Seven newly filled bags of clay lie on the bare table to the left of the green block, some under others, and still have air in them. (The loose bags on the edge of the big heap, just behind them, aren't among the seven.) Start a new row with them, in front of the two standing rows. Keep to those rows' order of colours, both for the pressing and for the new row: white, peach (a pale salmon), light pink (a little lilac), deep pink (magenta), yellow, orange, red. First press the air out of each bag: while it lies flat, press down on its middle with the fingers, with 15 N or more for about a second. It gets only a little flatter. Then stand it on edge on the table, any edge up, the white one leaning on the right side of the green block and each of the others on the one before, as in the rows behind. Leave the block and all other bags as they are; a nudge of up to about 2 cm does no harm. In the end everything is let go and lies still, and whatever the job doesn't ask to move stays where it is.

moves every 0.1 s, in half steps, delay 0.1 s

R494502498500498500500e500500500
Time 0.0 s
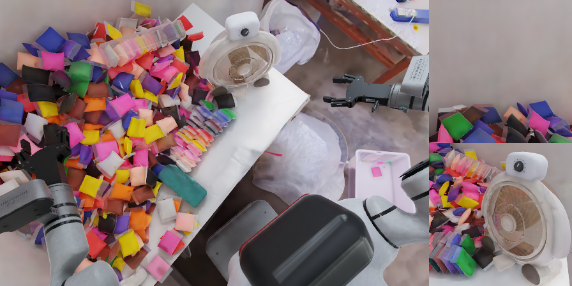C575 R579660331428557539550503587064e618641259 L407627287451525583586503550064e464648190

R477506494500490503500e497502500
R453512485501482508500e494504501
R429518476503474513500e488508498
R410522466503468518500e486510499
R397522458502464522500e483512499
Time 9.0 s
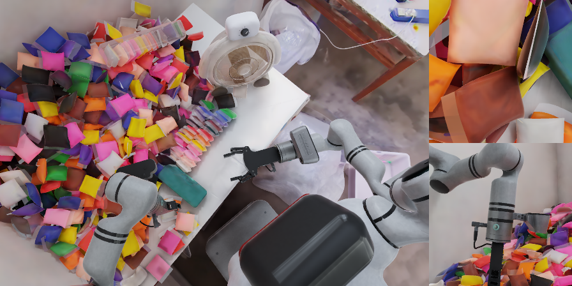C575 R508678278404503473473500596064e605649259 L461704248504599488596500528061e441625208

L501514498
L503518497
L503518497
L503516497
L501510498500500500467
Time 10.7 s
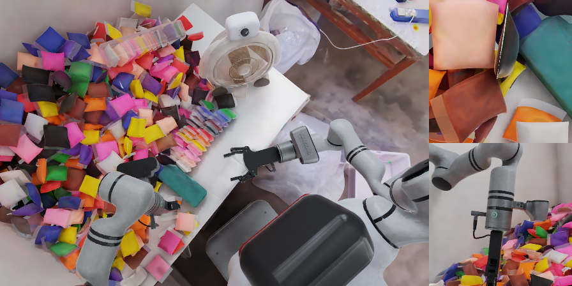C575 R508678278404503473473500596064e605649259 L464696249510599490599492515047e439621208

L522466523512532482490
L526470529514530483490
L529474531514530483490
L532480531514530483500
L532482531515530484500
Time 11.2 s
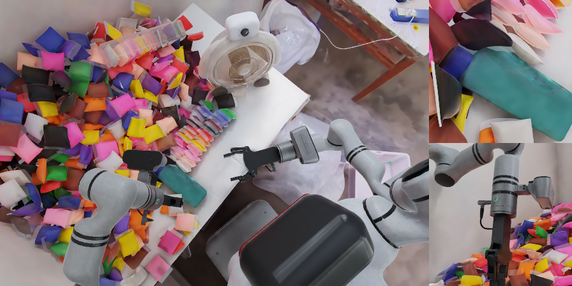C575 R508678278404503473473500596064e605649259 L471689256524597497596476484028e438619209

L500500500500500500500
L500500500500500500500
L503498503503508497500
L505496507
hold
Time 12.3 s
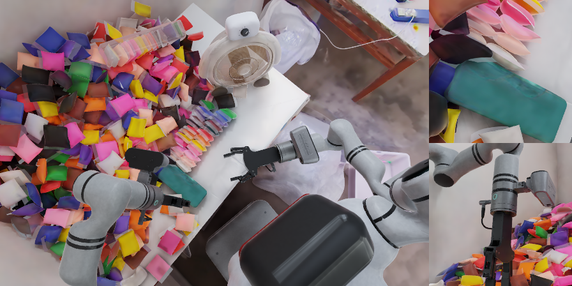C575 R508678278404503473473500596064e605649259 L471689254526596498595474480062e437619206

L477506468496490502500
L478506470496492502500
L485504480497494500500
L488502483497494500500
L489502481497494500500
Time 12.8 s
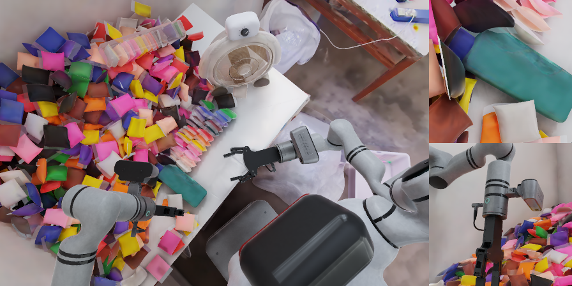C575 R508678278404503473473500596064e605649259 L467690248526597497596474487063e435620201

L491502485
L492502488497494500500
L492502488497492500500
L493502489497494500500
L495502491497494500500
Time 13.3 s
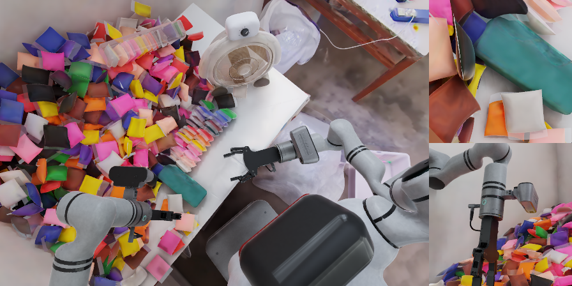C575 R508678278404503473473500596064e605649259 L465690245526597496596474492063e435620198

L493502489496492502500
L492500488496492502500
L492500491496492502500
L493502492496492502500
L495502493497492500500
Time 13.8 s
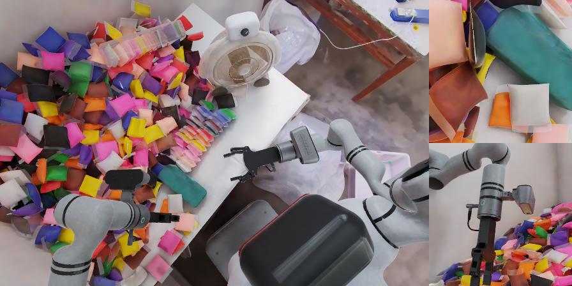C575 R508678278404503473473500596064e605649259 L463691243525597495597475499063e434620196

L497500495
L498500496
hold
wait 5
L502508514
L504516527501498498500
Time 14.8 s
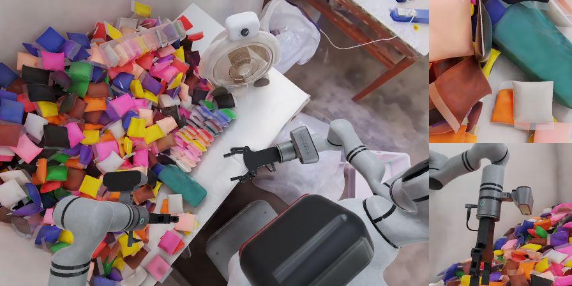C575 R508678278404503473473500596064e605649259 L463691243525597495597475503063e435621197

L511522534
L511526532501498498500
L511530527503498500500
L512532523504498498500
L508520512
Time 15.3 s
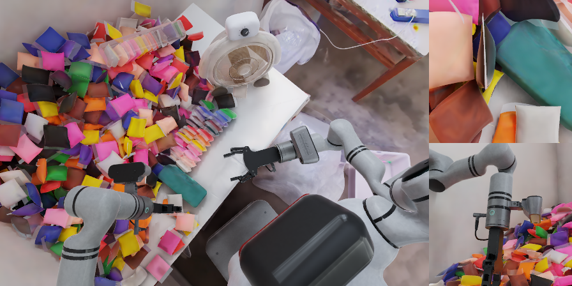C575 R508678278404503473473500596064e605649259 L465698250526596497596474504063e437623200

L506516505
L507520508501498498500
L506516505
L506514502
L506514502501498498500
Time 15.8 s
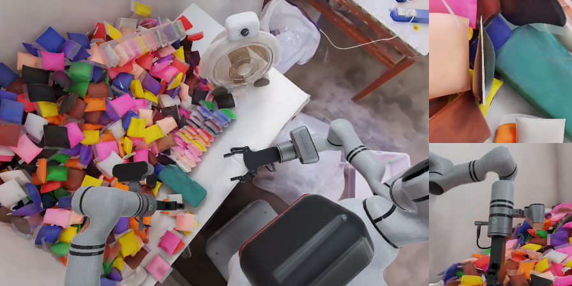C575 R508678278404503473473500596064e605649259 L466701251527596498596473506063e439625201

L506510502
L503510503
L503512503
L504512501
L504510501
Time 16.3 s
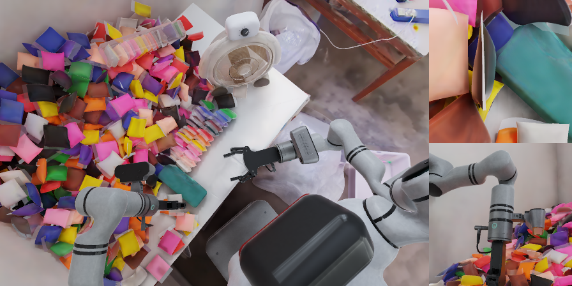C575 R508678278404503473473500596064e605649259 L467704252528596499596472507063e439626200

L504508501
L503508500
L503508500
L502506501
L502504501500502500464
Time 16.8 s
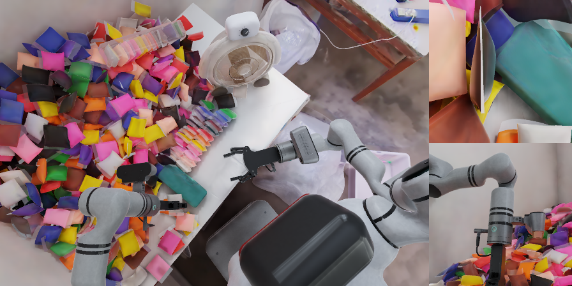C575 R508678278404503473473500596064e605649259 L467705252528596499596472507063e440627200

L502502501500502500464
L502502501500500500475
L502502501500500500481
L502500501500500500481
L502500501500500500481
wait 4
L502480501
L502460501
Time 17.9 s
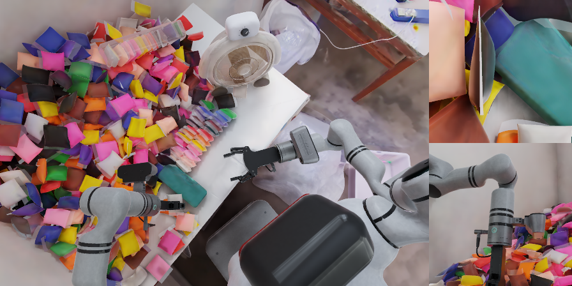C575 R508678278404503473473500596064e605649259 L468705252528596499596472507047e440626201

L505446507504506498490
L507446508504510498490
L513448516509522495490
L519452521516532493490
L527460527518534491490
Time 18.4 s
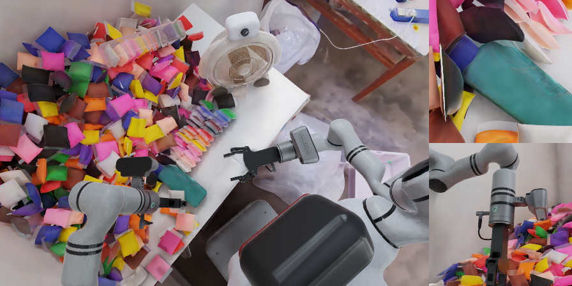C575 R508678278404503473473500596064e605649259 L471693255531595501595469494047e438623203

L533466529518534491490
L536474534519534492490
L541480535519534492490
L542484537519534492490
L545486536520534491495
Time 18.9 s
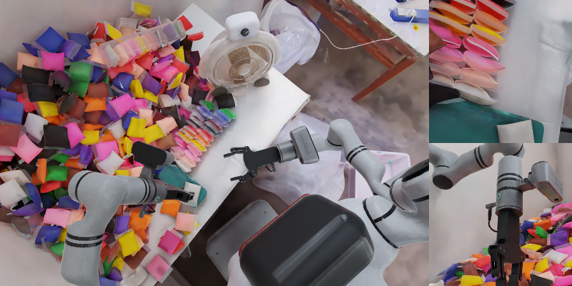C575 R508678278404503473473500596064e605649259 L479686262539592505585466459031e439621207

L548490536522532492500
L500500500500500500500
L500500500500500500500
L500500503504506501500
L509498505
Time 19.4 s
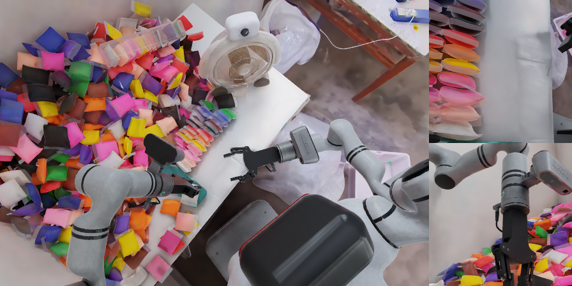C575 R508678278404503473473500596064e605649259 L485685267543590508576468444028e440621210

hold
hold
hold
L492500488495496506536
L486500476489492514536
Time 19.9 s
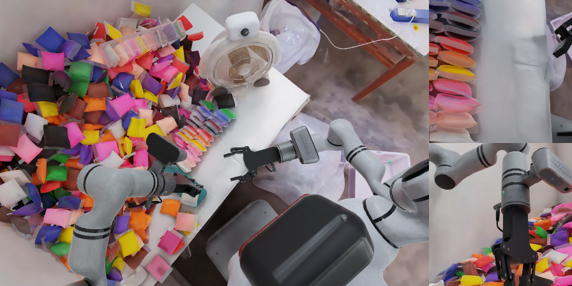C575 R508678278404503473473500596064e605649259 L485685266542590508578468446038e440621211

L483500471487492520525
L483498471489492520507
L484500472489490520500
L484500475488490518500
L490498487493496512500
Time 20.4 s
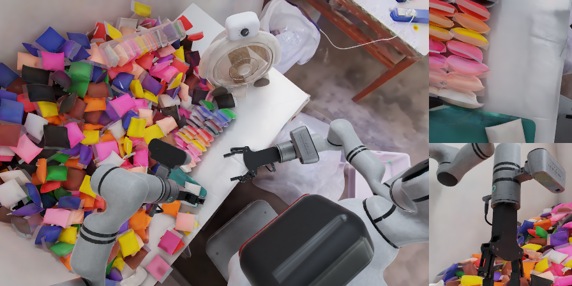C575 R508678278404503473473500596064e605649259 L482685259526596500587476458063e440619213

L493498489494496513500
L493500487492492517500
L495500491494496511500
L493500492496496512500
L493500489492490517500
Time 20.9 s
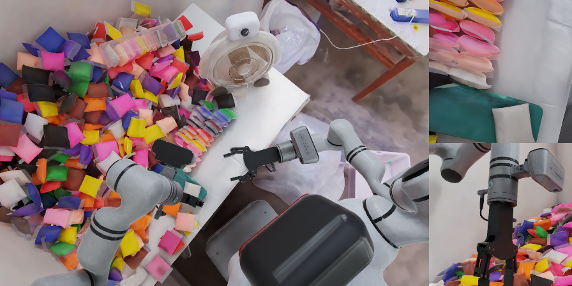C575 R508678278404503473473500596064e605649259 L480685257516599496592484464063e442617217

L496498489491492521500
L496498492491492521500
L497498495491492521500
L497500495491490521500
L498500496496496512500
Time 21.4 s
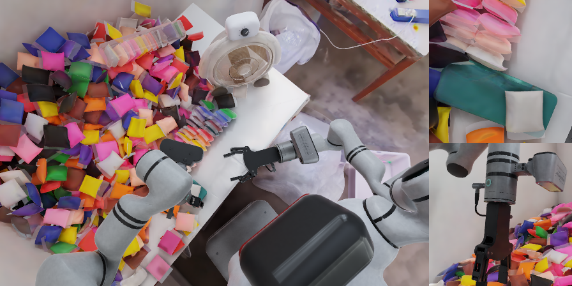C575 R508678278404503473473500596064e605649259 L479685255499599489597498475063e446615224

hold
hold
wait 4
L499512507503500500500
L500526513506500499500
L503534513
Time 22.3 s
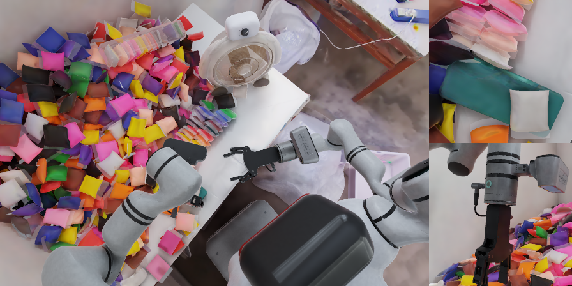C575 R508678278404503473473500596064e605649259 L478687256497599490597501474063e447615225

L504536511504500498500
L505536509505500497500
L505536507505500497500
L503532505505500497500
L503528503507500498500
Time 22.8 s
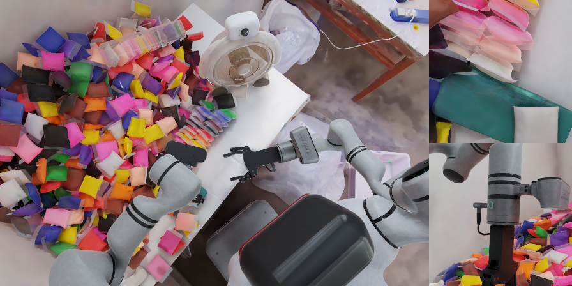C575 R508678278404503473473500596064e605649259 L478696258498600495597500474063e447620222

L503522503507500498500
L504520501
L503516503504500498500
L502514501507502498500
L502512501
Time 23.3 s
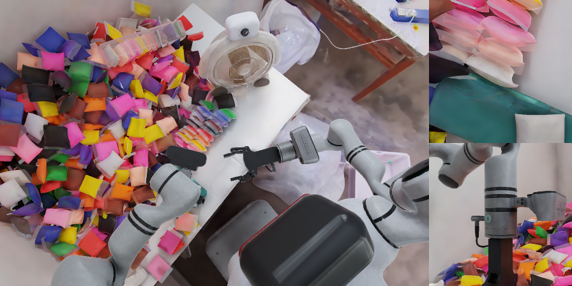C575 R508678278404503473473500596064e605649259 L479700259499600499596500473063e447622219

L500510500
L502508501
L503506500
L503506500
L503508500
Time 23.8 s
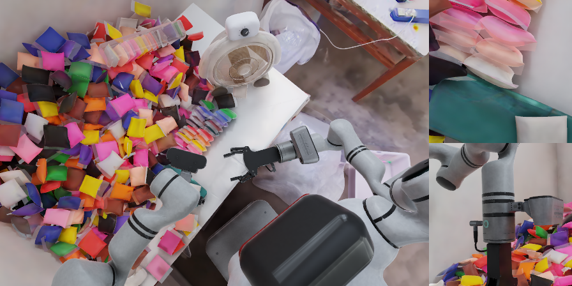C575 R508678278404503473473500596064e605649259 L479702259499600501596501473063e446624217

L502508501
L502506501
L502504501
hold
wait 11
L503502500498498499464
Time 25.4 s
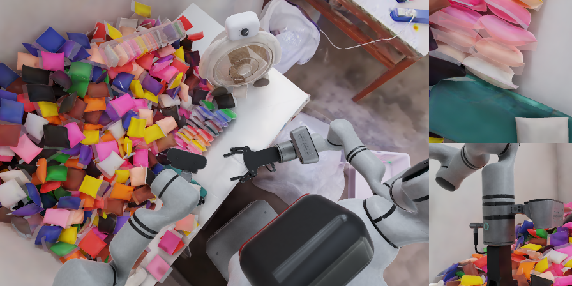C575 R508678278404503473473500596064e605649259 L479702259499600501596501473063e447624217

L503498500498498499464
L507500498500500497475
L508500496500500497481
L505500497498500499481
L503500500498500499481
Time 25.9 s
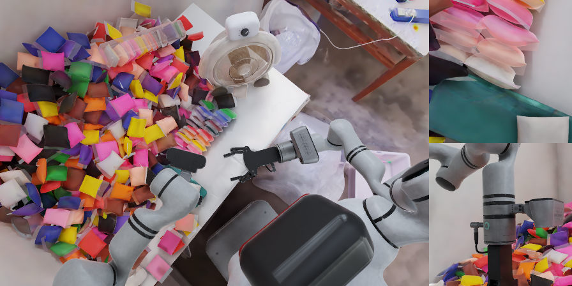C575 R508678278404503473473500596064e605649259 L478702259499600501596501473047e447624217

L503494500
L503488500
L502484501
L502484501
L502490501
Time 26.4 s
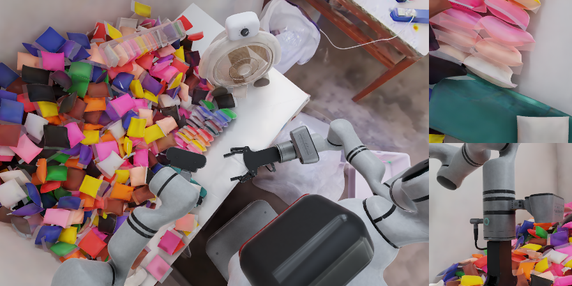C575 R508678278404503473473500596064e605649259 L479700258500600500596500473047e446623218

L502496501
hold
hold
hold
hold
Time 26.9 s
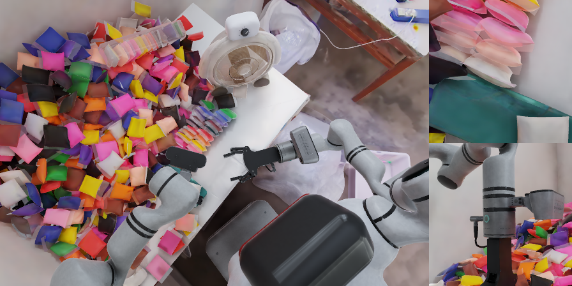C575 R508678278404503473473500596064e605649259 L479699259500600500596500473047e446623218

hold
hold
hold
hold
hold
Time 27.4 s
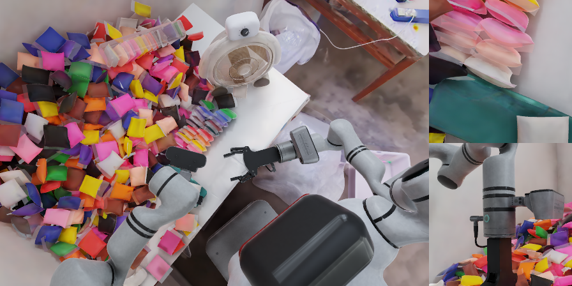C575 R508678278404503473473500596064e605649259 L479699259500600500596500473047e446623218

hold
hold
hold
L502486501502506494490
L503472503503512490490
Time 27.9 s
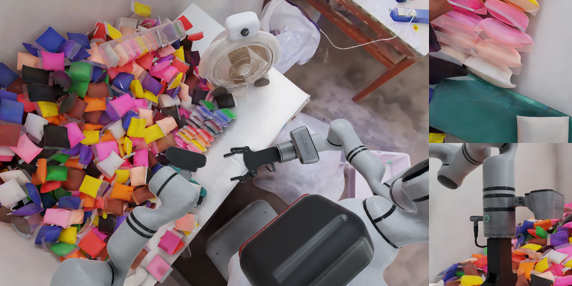C575 R508678278404503473473500596064e605649259 L479699259501600500596499472047e446622218

L505468507507520485490
L508470509509526479490
L512472514509526476490
L513476516510524478490
L516478518513524477490
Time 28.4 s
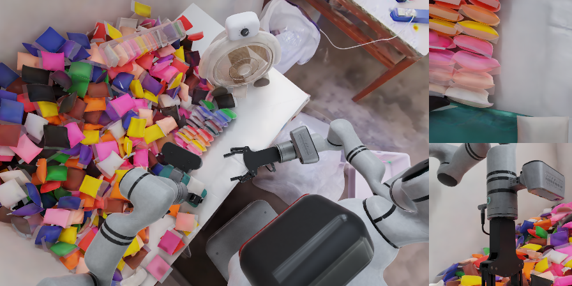C575 R508678278404503473473500596064e605649259 L482690262520598506585486449047e441620213

L519482518513524477490
L521486522513522477490
L522488523515524478490
L522490523518524478490
L526490521518522478490
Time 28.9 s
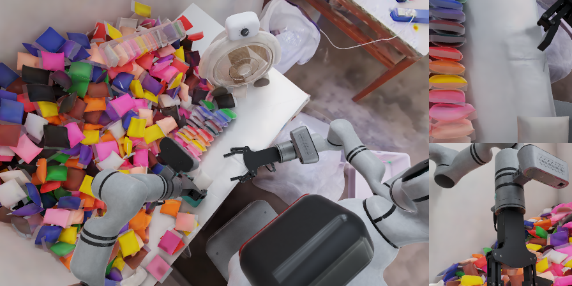C575 R508678278404503473473500596064e605649259 L488686267540591512566480428047e439621209

L528494523518520478490
L530494524519522479490
L526498519520522478490
L526498516520520478490
L521500512522518479490
